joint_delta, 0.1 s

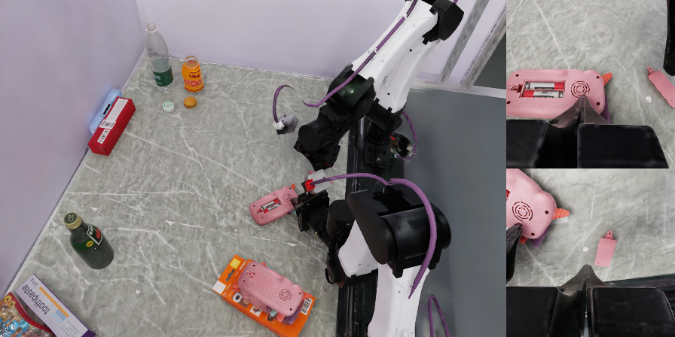R joints 51 80 49 -49 15 60, 160 -127 71, 31 -4 -95, -17 -98 -2, 0. L joints -66 115 21 80 -15 -4, 203 -43 39, 63 -75 -21, -76 -65 2, 0. Camera 216 461 850, 10 -58 -81, -98 -19 1

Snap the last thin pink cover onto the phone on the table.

R541469429519552624500 L500498501483500504500
